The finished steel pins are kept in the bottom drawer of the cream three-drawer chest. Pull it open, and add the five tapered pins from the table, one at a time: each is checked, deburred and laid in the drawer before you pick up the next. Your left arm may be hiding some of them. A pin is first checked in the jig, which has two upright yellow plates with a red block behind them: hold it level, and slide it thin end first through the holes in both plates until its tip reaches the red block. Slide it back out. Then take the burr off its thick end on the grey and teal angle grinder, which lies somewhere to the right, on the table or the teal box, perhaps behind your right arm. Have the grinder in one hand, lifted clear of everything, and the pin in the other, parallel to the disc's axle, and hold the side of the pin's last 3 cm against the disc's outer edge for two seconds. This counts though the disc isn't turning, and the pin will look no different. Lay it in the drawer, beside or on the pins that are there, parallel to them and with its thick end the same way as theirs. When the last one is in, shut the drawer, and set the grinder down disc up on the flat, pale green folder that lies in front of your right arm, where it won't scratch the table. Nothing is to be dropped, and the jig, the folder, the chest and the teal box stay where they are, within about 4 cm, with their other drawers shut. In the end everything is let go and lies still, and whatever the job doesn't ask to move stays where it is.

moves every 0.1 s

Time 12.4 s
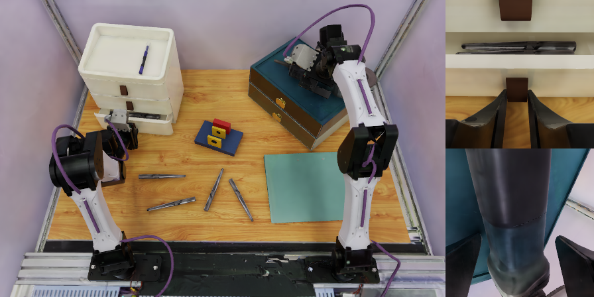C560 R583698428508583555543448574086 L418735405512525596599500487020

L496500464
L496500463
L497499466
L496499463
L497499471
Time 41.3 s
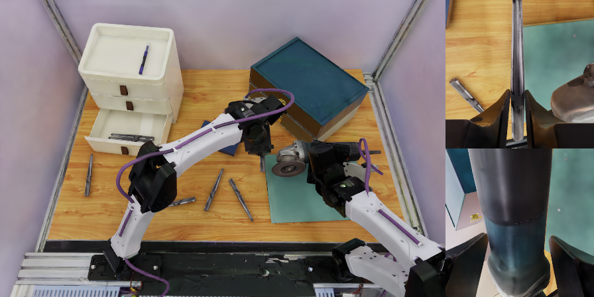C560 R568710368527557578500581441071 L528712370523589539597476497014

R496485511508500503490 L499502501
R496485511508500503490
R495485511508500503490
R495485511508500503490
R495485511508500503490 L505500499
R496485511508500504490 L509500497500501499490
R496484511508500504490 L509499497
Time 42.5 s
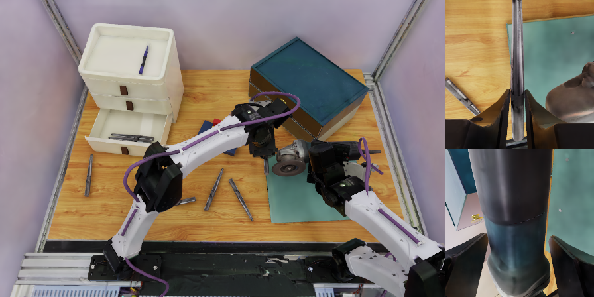C560 R568710368527557578500581441071 L531714368522590537597477497014

R495486510508500504490 L511492500
R495486510508500504490 L508492500
R495486510508500504490 L505492500
R495486510508500504490 L504491500
R495486510508500503490 L504491501
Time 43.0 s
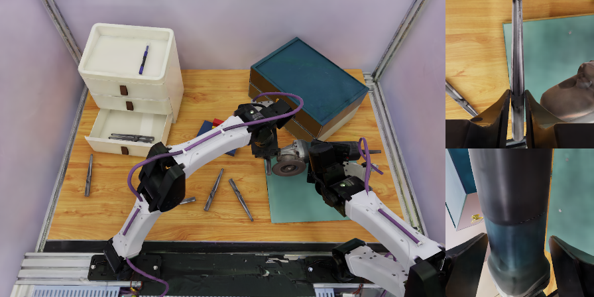C560 R568710368527557578500581441071 L533714368522590537597477498014

R496486510508500503490 L505491500
R495486510508500504490 L504492500
R496486510508500504490 L503495500
R496486510508500504490 L503497500
R496486510508500504490 L503497500
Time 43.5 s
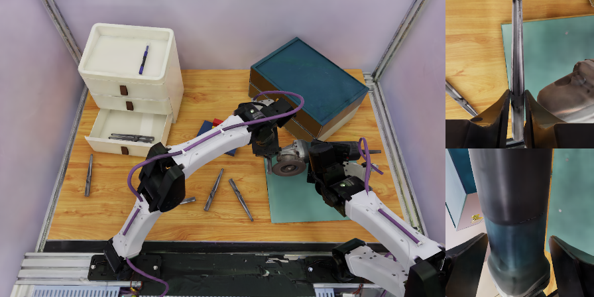C560 R568710368527557578500581441071 L533712368522590538597477498014

R495486510508499504490 L503498500
R495486510508499503490 L503499500
R495486510508499503490 L503499500
R495486510508499503490 L503499500
R495486510508499503490 L503499500
R495486510508499503490 L503499500
R495486510508499503490 L503499500
R495486510508499503490 L503499500
R495486510508499503490 L503499500
R494486510508499504490 L502499501
R494486510508499504490 L502499501
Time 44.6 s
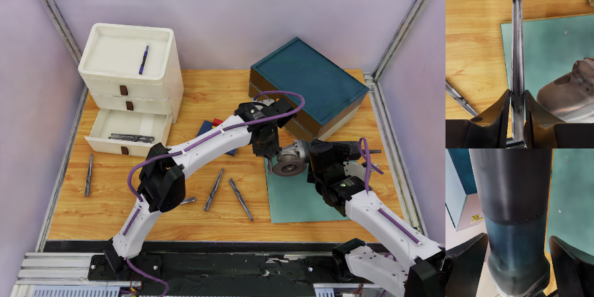C560 R569710368528557578501581441071 L533712368522590538597477497014

R494486510508500504490
R494486510508499504490
R494486510508500504490
R495486510508500504490
R494486510508500504490
R495486510508500504490
R495486510508500504490
R495486510508500504490
R495486510508500504490
R495486510508500504490
R495486510508500504490
R495486510508500504490
R495486510508500504490 L493499501
R495486510508500504490 L485499502
R495486510508500504490 L471497505501496499490
R495486510508500504490 L456492506501491499490
R496485510508500504490 L450483505501490500490
R496485510508500503490 L445475510502485500490
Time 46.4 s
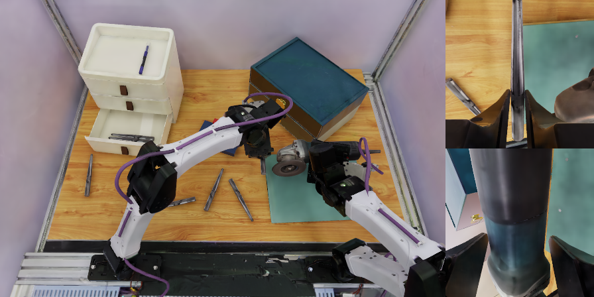C560 R568710368527557578500581441071 L527713370524589540596473502014

R496485510508500503490 L444476512502483500490
R497485510508501503490 L440483509501482502490
R497485510508501503490 L436489507500481504490
R497485510508501503490 L434490507499480504490
R497485510508500503490 L435489507500480504490
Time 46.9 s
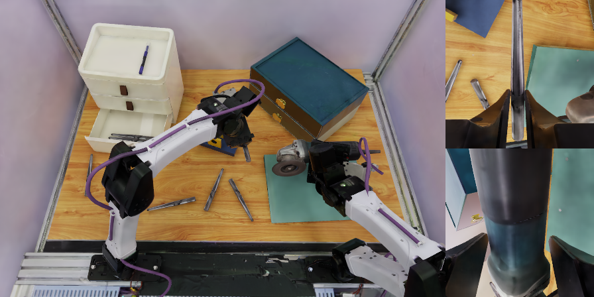C560 R568710368527557578500581441071 L512706376519587546593468520014

R497485510508500503490 L435489506500479504490
R497485510508500503490 L435490505500479505490
R497485510508500503490 L435491503499480505490
R496485510508500503490 L433495502498479505490
R496486510508500503490 L431498501497479505490
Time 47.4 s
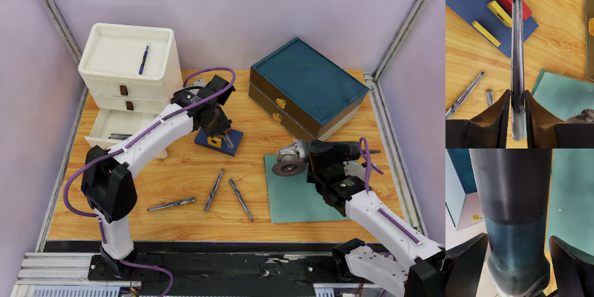C560 R568710368527557578500581441071 L496700383511584553584464540014

R496485510508500503490 L432500498496480506490
R497486510508500503490 L433503497496480506490
R496485510508500503490 L433506496496479506490
R496485510508500503490 L434508494495480506490
R495486510508500503490 L434510495496480506490
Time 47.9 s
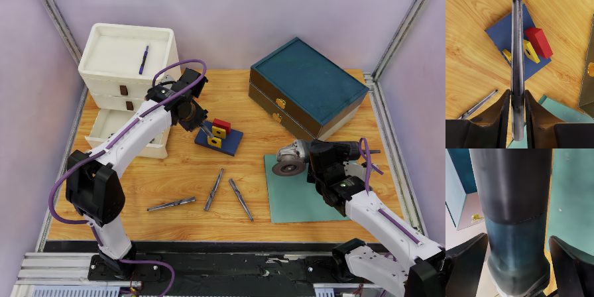C560 R568710368527557578500581441071 L478698388500583555572462558014

R496486510508500503490 L435512495496480505490
R496486510508500503490 L437514494496480505490
R496486510508500503490 L438515496497480504490
R496486510508500503490 L440515498497480504490
R496486510508500503490 L441516497498480503490
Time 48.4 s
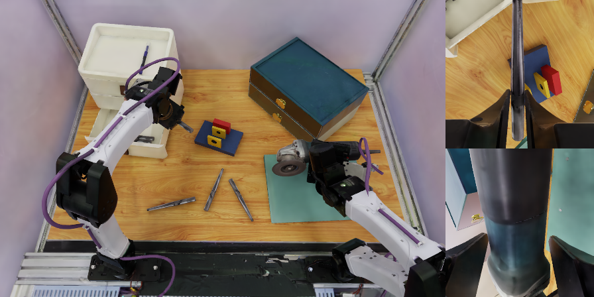C560 R568710368527557578500581441071 L460702392489584553557461573014

R496486510508500503490 L441517497498480503490
R496486510508500503490 L441519496498480503490
R496486510508500503490 L442519496497480503490
R496486510508500503490 L442518496497480503490
R496486510508500503490 L443520496497480503490
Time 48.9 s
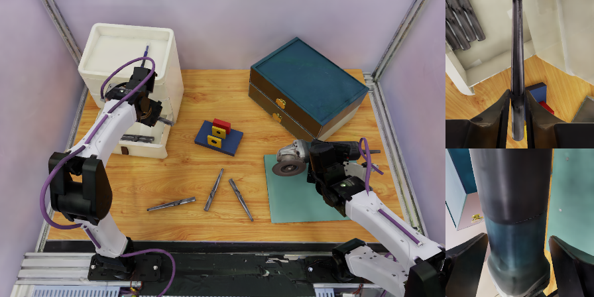C560 R568710368527557578500581441071 L442705397479583552538458582014

R496486510508500503490 L444525495496480503490
R496486511508500503490 L445531495494480503490
R496485511508500503490 L446536495493480503490
R496485511508500503490 L451538494492482503490
R496485511508500503490 L463545495492486503490
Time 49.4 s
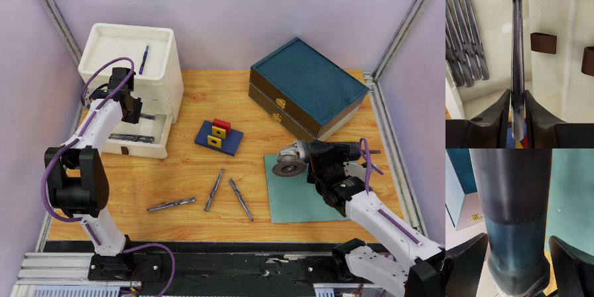C560 R568710368527557578500581441071 L425710403470582549519455587014

R496485511508500503490 L473551497492490503490
R496485511508500503490 L482549495492493504490
R496485511508500503490 L487551492492495504490
R496484511509500503490 L488547489492496504490
R495484511509500504490 L489542488493496504490
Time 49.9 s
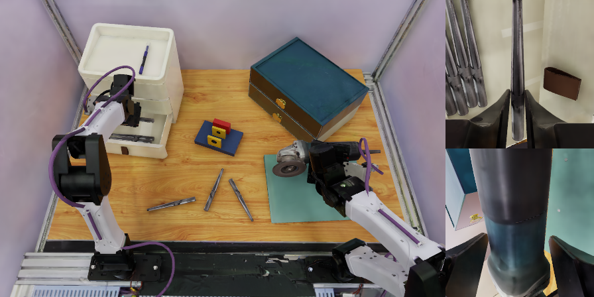C560 R568710368527557578501581441071 L422722407468582547514455588014

R495484511509500504490 L489536487493497504490
R496484511509501504490 L489534484492497504490
R496484511509501504490 L489531483492497504490
R495484511509501504490 L489531482492497504490
R496484511509501504490 L489532480491497504490
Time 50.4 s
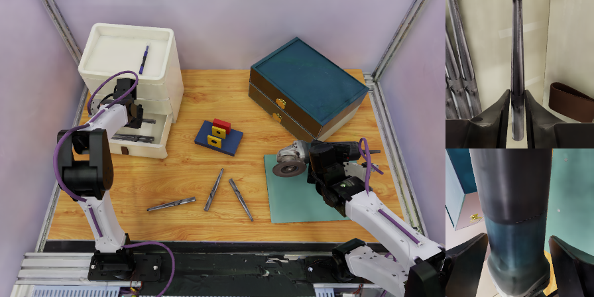C560 R568710368527557578501581441071 L422728410468581548513453587014

R496484511509501504490 L489531478490497504490
R496484511509501504490 L489530478490497504490
R496484511509501504490 L489529478491497504490
R496484511509501504490 L490529477491497504490
R496484511508500504490 L489527476490497504490
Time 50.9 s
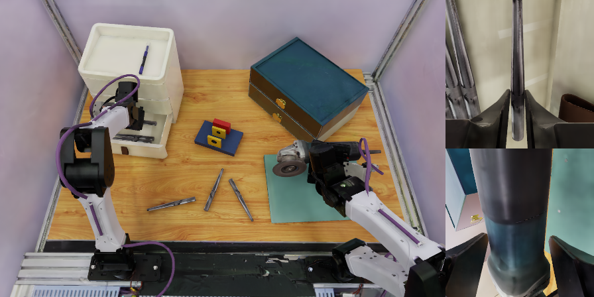C560 R569710368527557578500581441071 L422731411468581549513453587014

R495485511508500504490 L489524476490497504490
R495485511508500504490 L489522476490497504490
R495485511508500504490 L489520476490497504490
R495485511508500504490 L490520476490497504490
R495485511508500503490 L489520475490497504490
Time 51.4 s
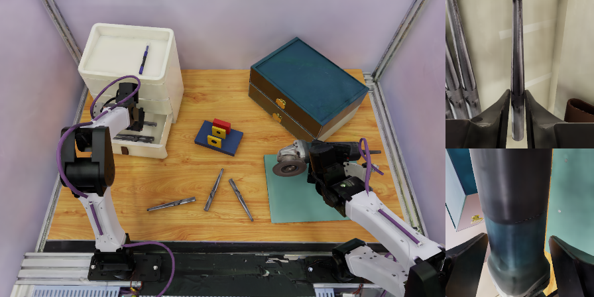C560 R569710368527557578500581441071 L422733410467581548513454588014

R495485511508500503490 L490519477491498504490
R495485511508500503490 L492515480492498503490
R495485511508500503490 L496508488495499502490
R495485511508500503490 L498502495
R495485511508500503490
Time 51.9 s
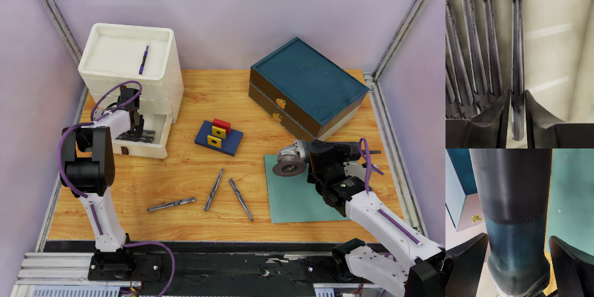C560 R569710368527557578500581441071 L420737405464584541513461591014

R495485511508500503490
R495485511508500503490
R495485511508500503490
R495485511508500503490
R495485511508500504490 L501499500500500500514
R495485511508500504490 L501499500500500500508
R495485511508500504490 L500499500500500500507
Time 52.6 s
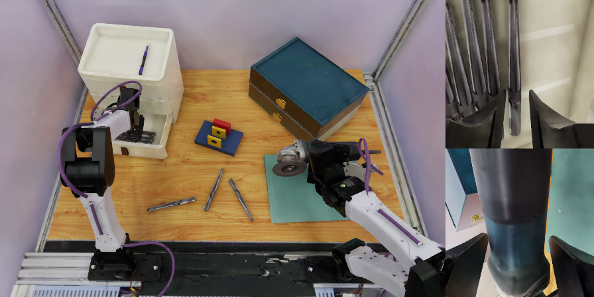C560 R569710368528556578500581441071 L420737405463584541512461591023

R495485511508500504490 L500500499
R495485511508500504490
R495485511508499504490
R495485511508499503490
R495485511508499503490 L500489498
R495485511508499503490 L499478496
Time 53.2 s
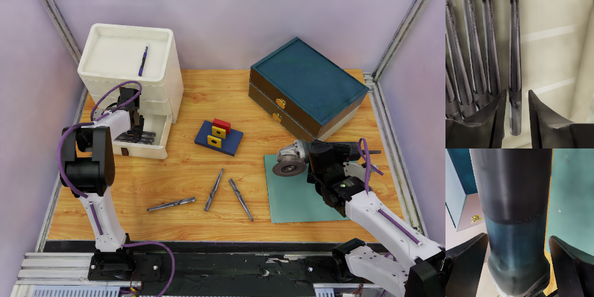C560 R569710368528556578500581441071 L420737405463584541512461591022

R495485511508499503490 L499459491
R495485511508499503490 L498439487
R495485511508499503490 L494433485501505501500
R495485511508499503490 L490436484501510502500
R494485511508499504490 L485457482498517503500
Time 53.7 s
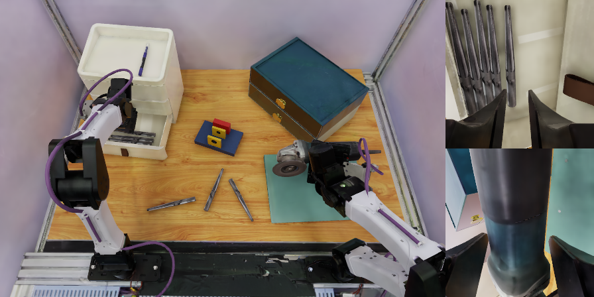C560 R569710368528556578501581441071 L418720399463583541516462591022

R494485511508499504490 L483477481494523504500
R494485511508499504490 L485487483493528504500
R494485511508500504490 L486491484492531505500
R494485511508500504490 L488491483493533505500
R494485511508500504490 L488490483493534505500
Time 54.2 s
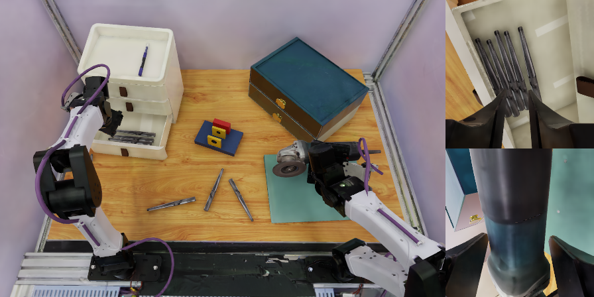C560 R569710368528557578501581441071 L409716394468585543538470588022

R495484511509500505490 L488490483493535505500
R495483511509500505490 L488490483494535505500
R494483511509500505490 L489490484494535505500
R494483511509500505490 L489487486495535505500
R494483511509500504490 L488489484496535505500
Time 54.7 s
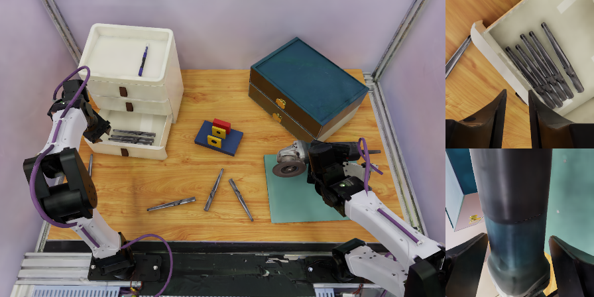C560 R569710368528557577501580441071 L400716386479589541570484570022

R495483511509500504490 L487491483497535505500
R495483511509500504490 L486498480498534505516
R495483511509500504490 L486505476498534505516
R495483511509500504490 L494507481499527503512
R495483511509500504490 L496513480500525502500
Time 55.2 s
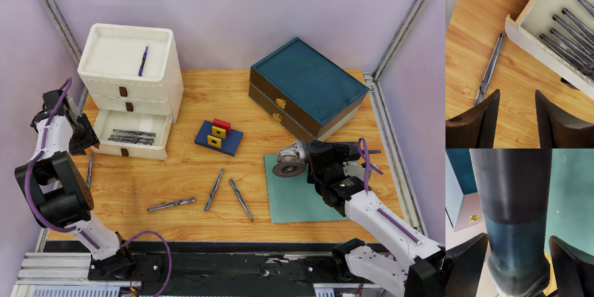C560 R569710368528557577501580441071 L392718377485591539587494548037

R495483511509500504490 L496515482501524502500
R495483511509500504490 L495518481502524502500
R495483511509500504490 L496510490504519502500
R496483511509500504490 L496507495505517502500
R495483511509500504490 L497504499506515502500
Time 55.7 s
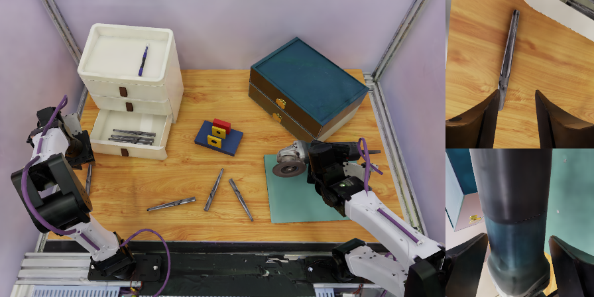C560 R569710368528557577501580441071 L389727366491593535595498530037

R495483511509500504490 L498504498506514501500
R495483511509500504490 L499504498505513500500
R495483511509500504490 L498503500506511500500
R496483511509500504490 L500501502506510500500
R495484511509500504490 L502501503506509500500
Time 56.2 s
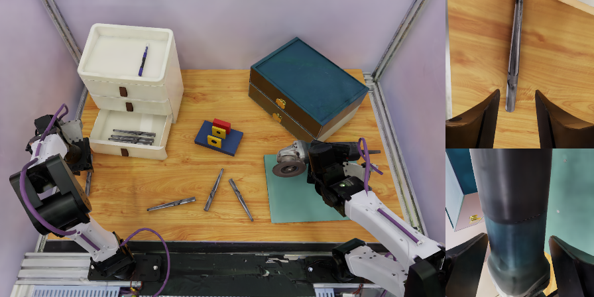C560 R569710368528557577501580441071 L387731363493594534598500520037

R495483511509500504490 L502500503506508500500
R495484511509500504490 L501500503506508499500
R495484511509500504490 L501499503506507499500
R496484511509500504490 L502498504506506499500
R495484511508500504490 L504497506506505499500
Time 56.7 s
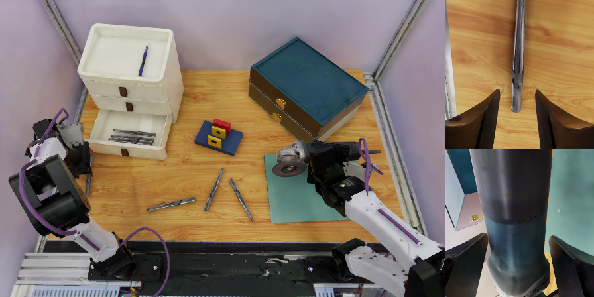C560 R568710368527557578501581441071 L386733361494594534599501515037

R495485511508500504490 L505495507506505498500
R495485511508500504490 L505494508506504498500
R495485511508500503490 L505494508506504498500
R495485511508500503490 L505494508506503498500
R495485511508500503490 L504495507505503498500
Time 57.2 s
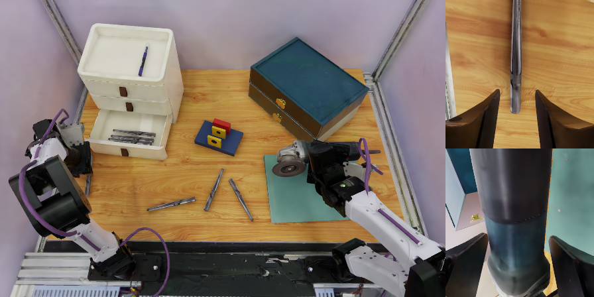C560 R568710368527557578500581441071 L386732362495593537599500513037

R496485511508500503490 L503497505504502499500
R496485511508500503490 L502499503
R496485511508500503490
R495485511508500503490
R496485511508500503490
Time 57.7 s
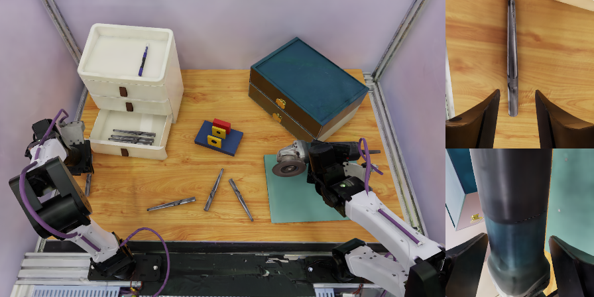C560 R568710368527557578500581441071 L387731363497592540599499511037

R496485511508500503490
R496485511508500503490
R495485511508500503490 L498505499
R495485511508500503490 L496510499
R496485511508500503490 L495517498
R496485511508500503490 L495520498
R496485511508500503490 L496522499
R495485511508500503490 L497519500
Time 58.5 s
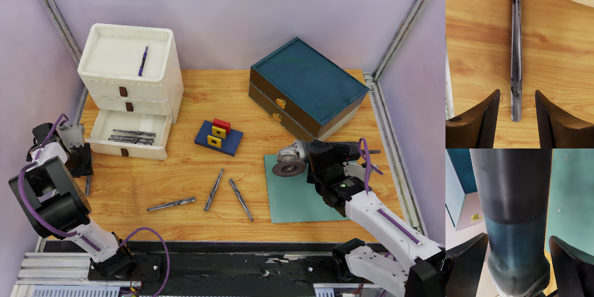C560 R568710368527557578500581441071 L386735362495591541599500512037

R495485511508500503490 L498518501
R496485511508500503490 L499517500
R496485511508500503490 L499518500
R496485511508500503490 L500520499
R495486510508500503490 L500520499497500498500
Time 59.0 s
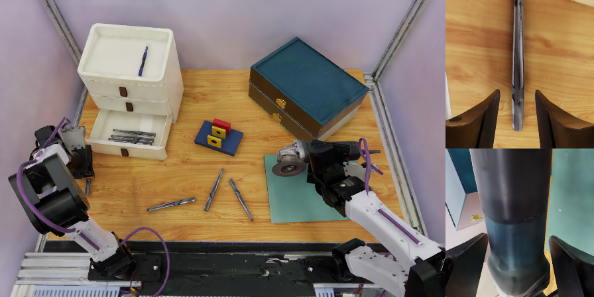C560 R568710368527557578500581441071 L385738363495591541599500512037

R496486510508500503490 L500517499
R496486510508500503490 L500514498
R497486510508500503490 L501511498
R496486510508500503490 L501510498
R496486510508500503490 L502510497
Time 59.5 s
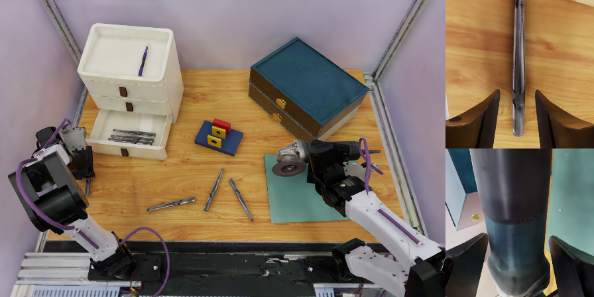C560 R568710368527557578500581441071 L385740363495591541599500512037

R495486510508500503490 L501510497
R496486510508500503490 L502509497
R496486510508500503490 L501506498
R497486510508500503490 L501502499
R496486510508500503490
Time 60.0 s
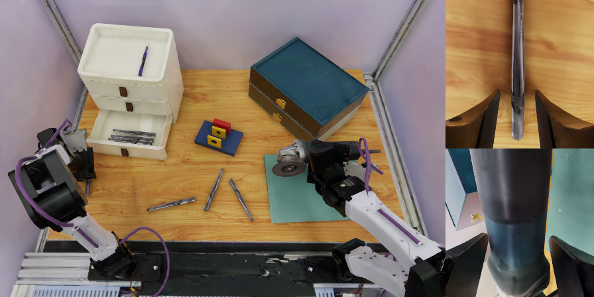C560 R568710368527557578501581441071 L385742363496592539599499512037

R496486510508500504490
R495486510508500504490 L500501500500500500463
R496486510508500504490 L500501500500500500463
R495486510508500504490 L501501499500500500476
R496486510508500504490 L501501499500500500487
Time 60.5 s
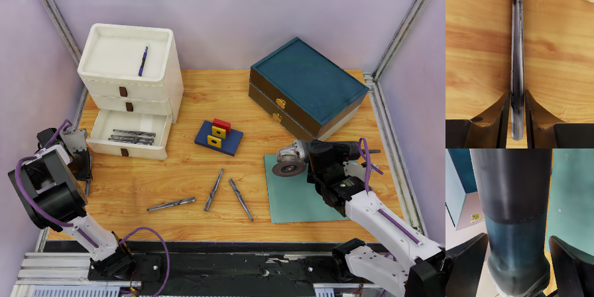C560 R568710368527557578501581441071 L385742363496592540599499512014

R495486510508500504490 L501501499500500500487
R495486510508500504490 L501501499500500500487
R495486510508500504490 L501489499
R495486510508500504490 L502477498
R496486510508500504490 L511470489499502499490
R495486510508500504490 L520463481500504500490
R495486510508500504490 L522459480502505501490
R495486510508500504490 L526463476503506501490
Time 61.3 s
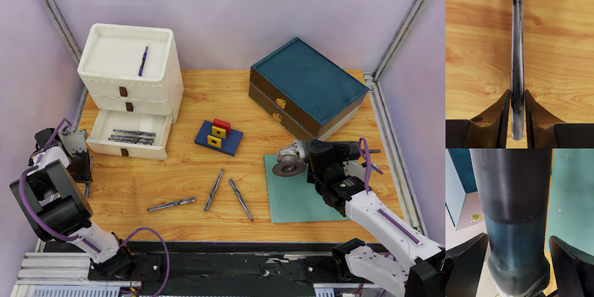C560 R568710368527557578501581441071 L389734357497592539599499510014

R495486510508500504490 L532472472501507500490
R495486510508500504490 L538479469500508499490
R495486510508500504490 L530484477500507499490
R496486510508500504490 L530483480501507500490
R496486510508500504490 L532483481501507500490
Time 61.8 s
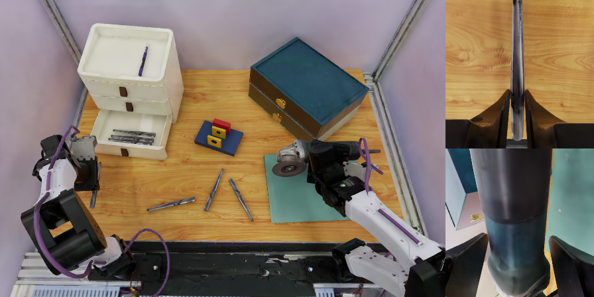C560 R568710368527557578501581441071 L400729348500592539600498503014

R496486510508500504490 L538483478501508500490
R495486510508500504490 L543483479501507500490
R495486510508500504490 L544485481500506500490
R495486510508500503490 L544489483499504500490
R495486510508500503490 L543492485498502500490
